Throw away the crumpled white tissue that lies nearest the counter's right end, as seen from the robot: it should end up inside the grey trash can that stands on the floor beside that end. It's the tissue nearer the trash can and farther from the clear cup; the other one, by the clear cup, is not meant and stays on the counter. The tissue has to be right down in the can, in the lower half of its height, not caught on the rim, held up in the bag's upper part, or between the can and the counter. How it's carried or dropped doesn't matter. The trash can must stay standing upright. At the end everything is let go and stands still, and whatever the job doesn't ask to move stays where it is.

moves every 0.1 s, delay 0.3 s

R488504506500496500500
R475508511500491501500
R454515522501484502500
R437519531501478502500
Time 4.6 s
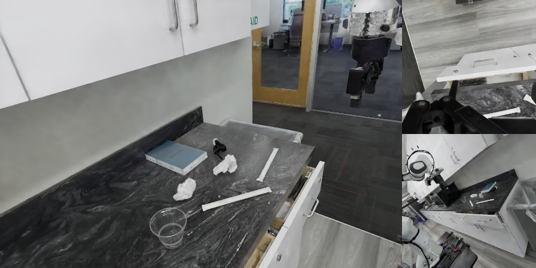C527 R598569397510599506425512435087e677486311

R426523537500474502500
R420525541500473502500
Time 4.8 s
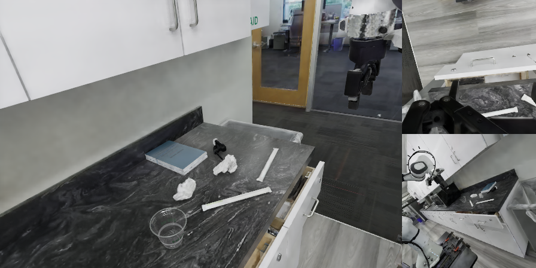C527 R596570398510599506427511432087e676485312

R418527543500472502500
R417528543500472502500
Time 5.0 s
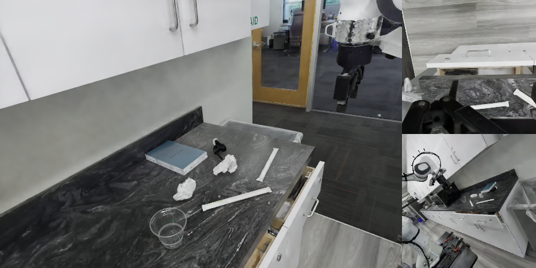C527 R588573401507599508435511425087e671484317

R418528543500472502500
R417529542500472503500
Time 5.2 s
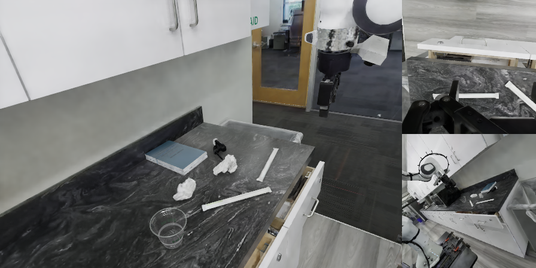C527 R577577406505599509445510417087e664484324

R417530541500472503500
R417531540499472503500
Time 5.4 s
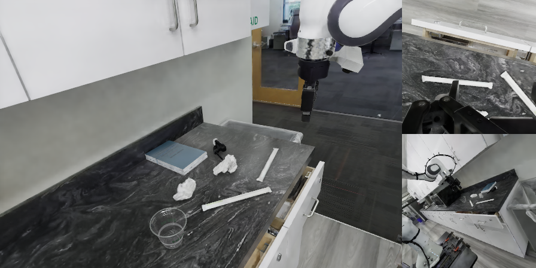C527 R566582411503599510457511410087e655485331

R417534539499472504500
R417536540499472504500
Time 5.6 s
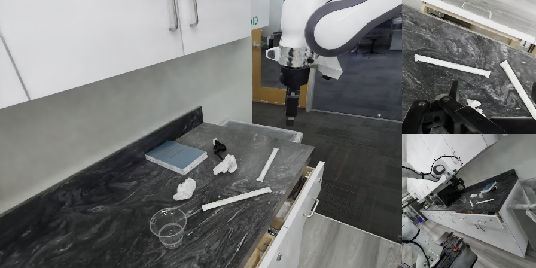C527 R553587417500599511474511404087e645488340

R419541539499473505500
R422545539499473505500
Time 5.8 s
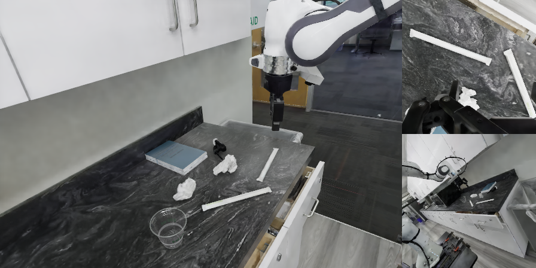C527 R543592422498599511487511401087e637492346

R432546535499477505500
R442545532499482504500
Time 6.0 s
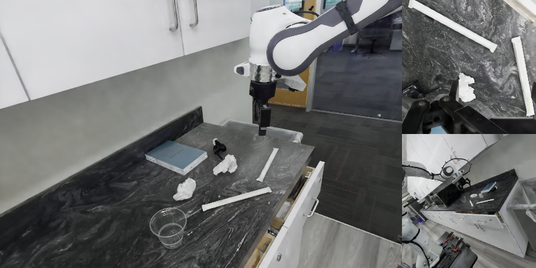C527 R533598426495599511501511401087e629498352

R457536526499489504500
R467528520500494504500
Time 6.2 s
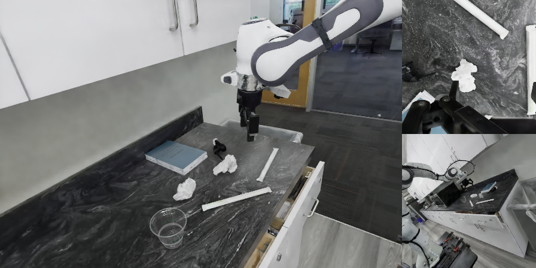C527 R523605430493599510513510401087e622505358

R477516515500497503500
R483508511500498503500
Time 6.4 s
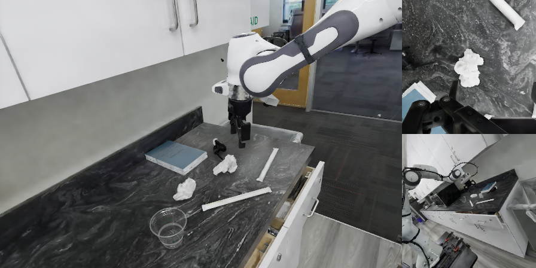C527 R519611433492599509519510402087e618510361

R487502509500498503500
R490499507500498503500
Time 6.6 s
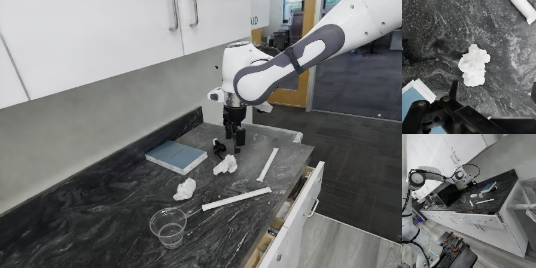C527 R516616435492599508521510403087e615514364

R492498506
R493497505
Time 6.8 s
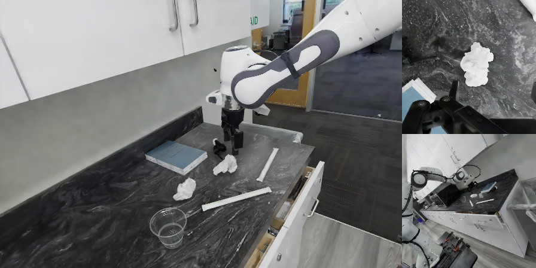C527 R514618435491599508521510403087e614516365

R493497505
R493497505
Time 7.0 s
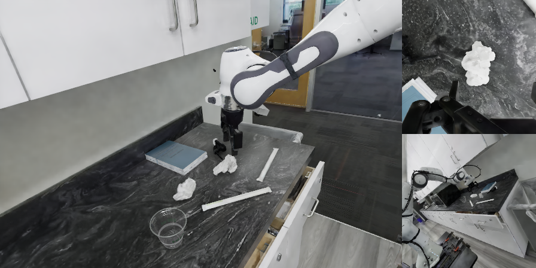C527 R514619436491599508522510403087e614517365

R494498504
R496499503
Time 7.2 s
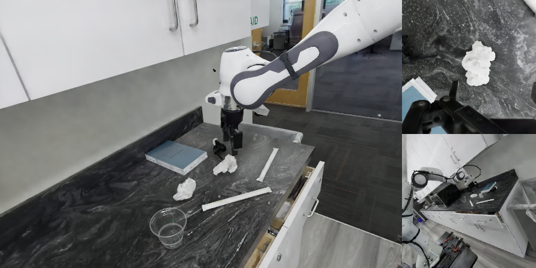C527 R513618436491599508522510403087e614517365

R497500501
R498501500
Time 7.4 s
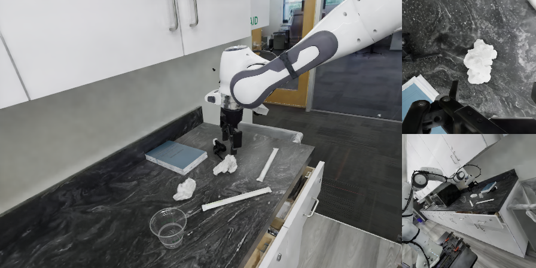C527 R513618437490599508522510403087e614517366

hold
hold
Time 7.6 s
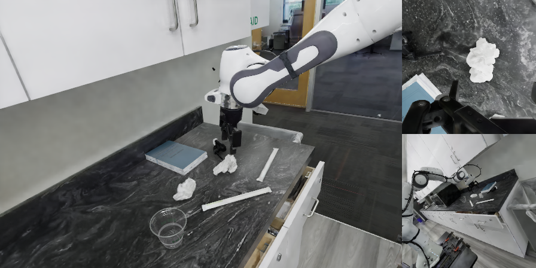C527 R512618437489599508523510403087e614518366

hold
hold
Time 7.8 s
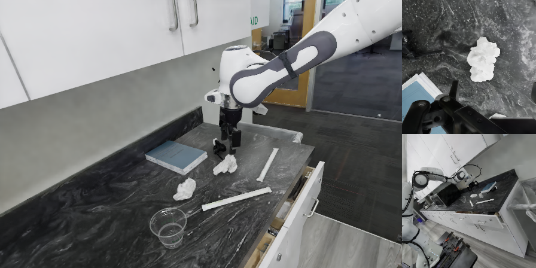C527 R512618437489599508523510403087e613518366

hold
R499511502
R497523505
R496535507
R495540508
R495538509
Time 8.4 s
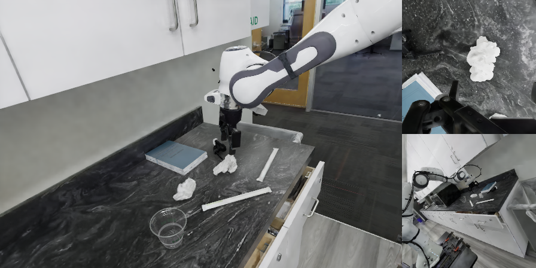C527 R512619437488599508523510403087e613519367

R496528508
R496521508
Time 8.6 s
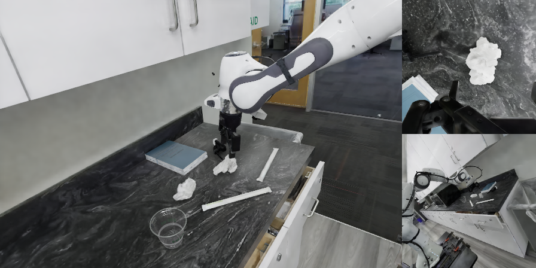C527 R511625438488599507523510403087e612522368

R497516507
R498513506
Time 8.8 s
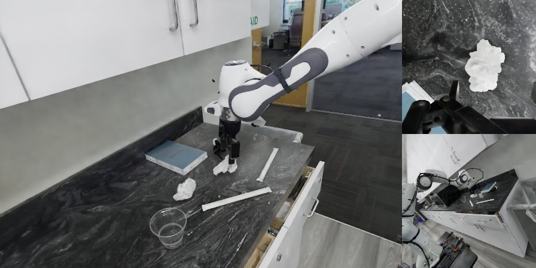C527 R510631438488599507522509403087e610525369

R499512506
R499511505
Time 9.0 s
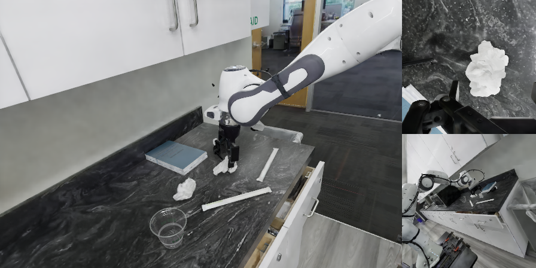C527 R510633438488599506522509403087e610527370

R500510505
R500510505
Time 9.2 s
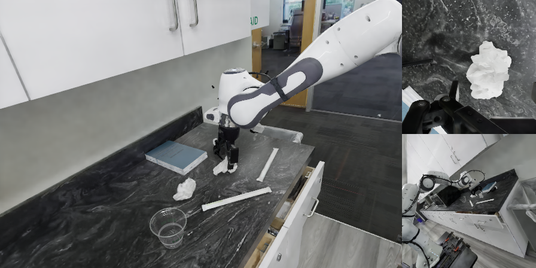C527 R509635439488599506522509403087e609528370

R500510505
R500508505
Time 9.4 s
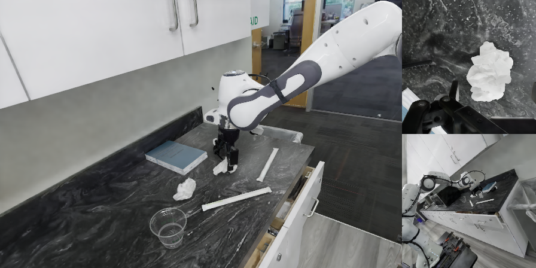C527 R509637439488599506522509403087e609529371

R500506505
R501503505
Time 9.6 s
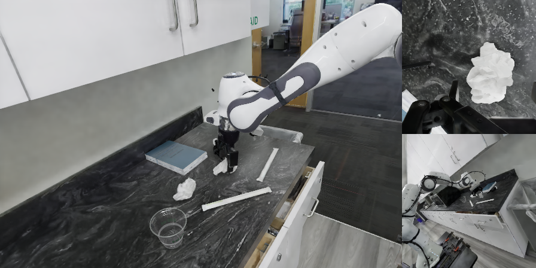C527 R509639439488599506522509403087e608530371

R501501504
R501500504
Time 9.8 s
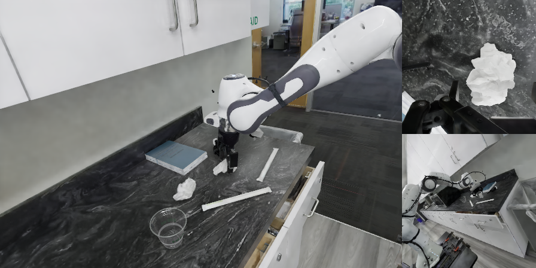C527 R509640439488599506522509403087e608531371

R502500504
R502501503
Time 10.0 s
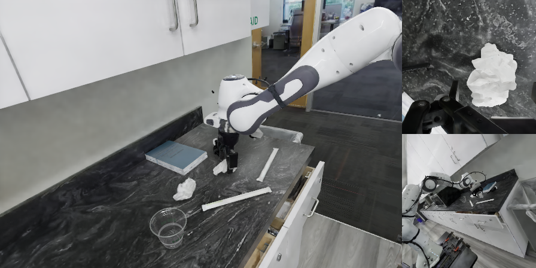C527 R509640439488599506522509403087e608531371

R502501503
R501501502
hold
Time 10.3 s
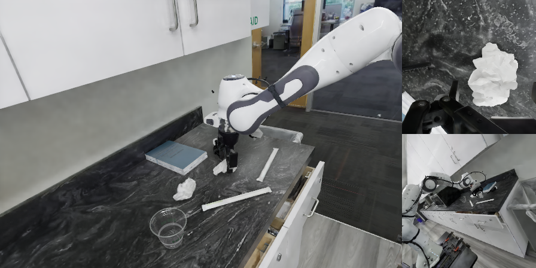C527 R509640440488599506522509403087e608531371

hold
hold
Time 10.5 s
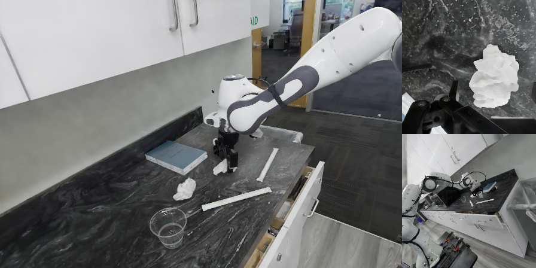C527 R509640440488599507522509403087e608531371

hold
hold
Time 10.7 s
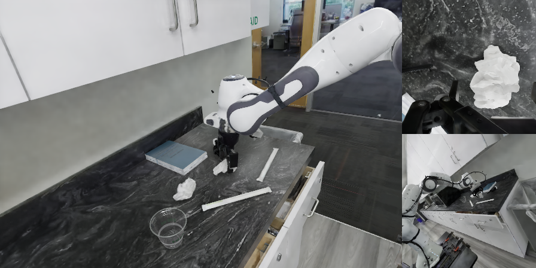C527 R509640440488599507523510403087e608531371

hold
hold
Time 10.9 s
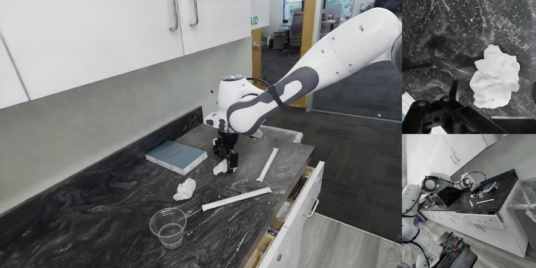C527 R509640440489599508523510403087e607531371

hold
R500500500500502500460
R500500500500502500460
R500500500500501500460
R500500500500500500460
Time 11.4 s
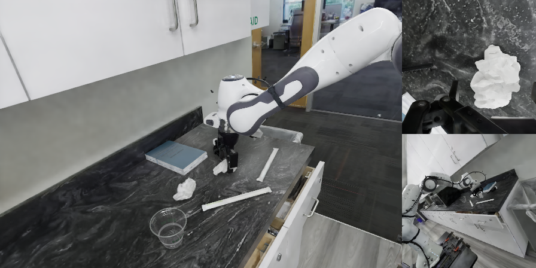C527 R509640440489599508523510403085e607531371

R500500500500500500460
R500500500500500500460
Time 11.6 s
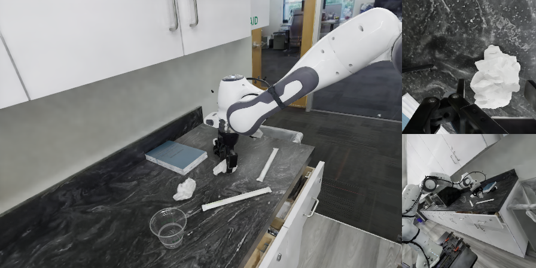C527 R509640440489599508522510403069e607531371

R500500500500500500460
R500500500500500500462
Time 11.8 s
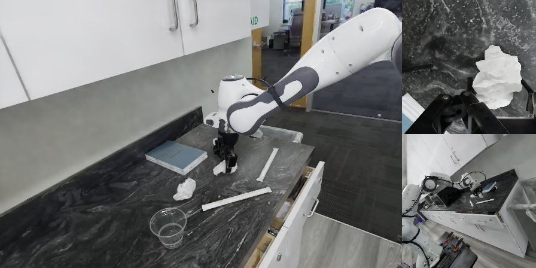C527 R509640440489599508522510403049e607531371

R500500500500500500462
R500500500500500500462
